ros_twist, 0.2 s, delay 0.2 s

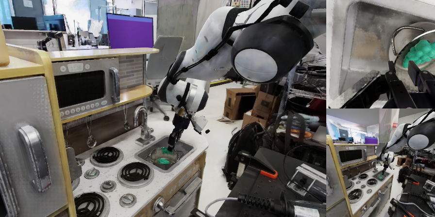R 689 -218 9, 18 19 -97, -33 94 12, 27. Camera 231 396 492, 60 -71 -36, -75 -66 4

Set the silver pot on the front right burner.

twist: {linear: {x: 0.001, y: -0.001, z: -0.012}, angular: {x: 0.00, y: 0.00, z: 0.00}}
gripper: {position: 0.028}
